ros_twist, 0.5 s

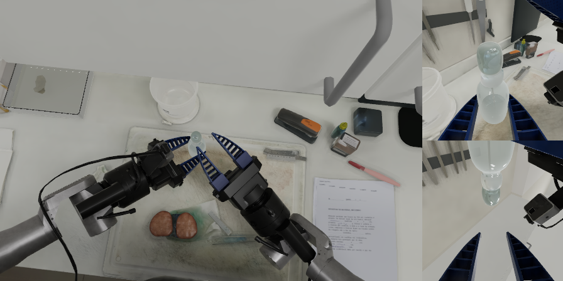R 381 8 260, 59 71 39, -77 64 1, 40. L 407 45 135, 62 -74 -27, -76 -65 1, 41. Camera 161 -22 986, 30 3 -95, 12 -99 0

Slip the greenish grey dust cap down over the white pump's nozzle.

right_twist: {linear: {x: -0.021, y: -0.025, z: 0.006}, angular: {x: 0.00, y: 0.00, z: 0.00}}
right_gripper: {position: 0.042}
left_twist: {linear: {x: 0.000, y: 0.000, z: -0.056}, angular: {x: 0.00, y: 0.00, z: 0.00}}
left_gripper: {position: 0.030}
